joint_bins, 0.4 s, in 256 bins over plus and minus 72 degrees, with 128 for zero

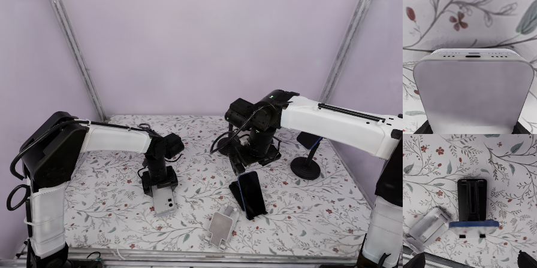R joints 49 106 98 -75 4 25, 253 -127 173, 14 4 -99, 39 -92 2, 93. L joints -41 115 76 -53 0 -60, 265 167 27, -1 1 -100, 32 -95 -1, 71. Camera -174 4 668, 76 3 -64, 2 -100 -2

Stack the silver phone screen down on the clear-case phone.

128 128 129 127 129 129 253 128 128 128 128 128 128 149
